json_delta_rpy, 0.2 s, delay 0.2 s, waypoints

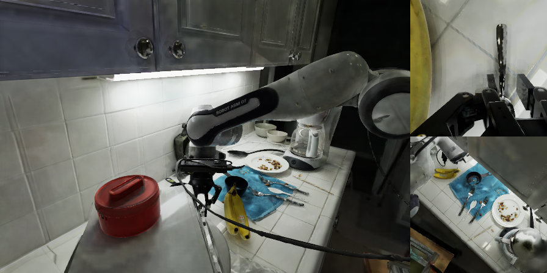R 664 -10 23, -15 31 -94, 89 45 1, 25. Camera 395 525 506, 41 -85 -34, -90 -44 2

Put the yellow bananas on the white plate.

{"arm": {"position": {"x": -16.1, "y": -2.8, "z": 47.1}, "rotation": {"roll": -0.2, "pitch": 0.4, "yaw": -0.3}, "grip": 0.78}}
